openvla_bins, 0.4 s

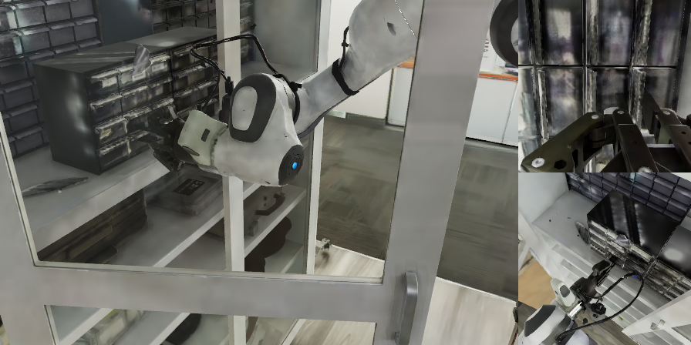R -226 -79 949, -81 -20 55, 6 91 42, 20. Camera 412, 0 -89 -45

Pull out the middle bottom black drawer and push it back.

128 128 128 128 128 128 58
